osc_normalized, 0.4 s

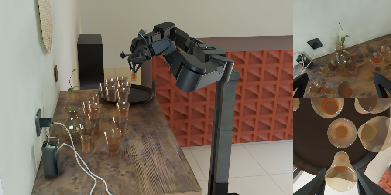R 384 -309 156, 16 5 -99, 35 -94 1, 45. L 424 225 358, 93 1 -36, -11 -95 -30, 99. Camera 506 1788 737, -9 -94 -34, -100 10 0

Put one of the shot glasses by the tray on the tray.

[-0.005, 0.006, 0.000, 0.003, 0.002, 0.008, 0.30, 0.000, 0.000, 0.000, 0.000, 0.000, 0.000, -0.99]
